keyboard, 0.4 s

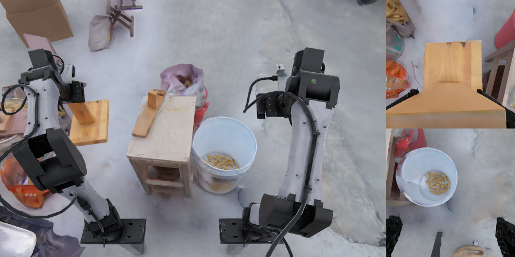R 241 539 437, 3 87 49, 100 -2 -1, 94. L -432 628 573, -14 84 53, 98 6 17, 58. Camera 1296, -1 82 57, 100 1 0

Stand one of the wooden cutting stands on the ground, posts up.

L> a1 f48 w8 x41
